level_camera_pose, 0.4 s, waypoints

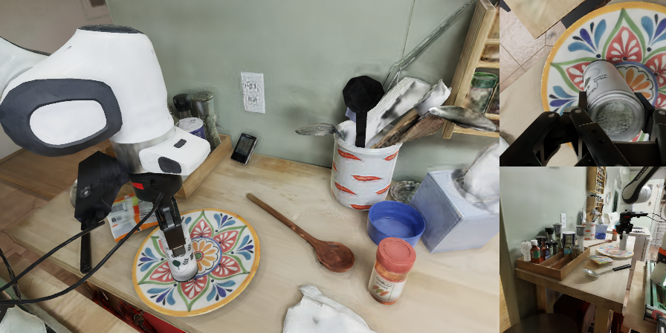R -167 399 346, -1 100 -6, -41 5 91, 48. Camera 517, -5 59 81, 100 9 0
R458600336499600494459505591048

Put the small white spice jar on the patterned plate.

R458600337499600495459505591009
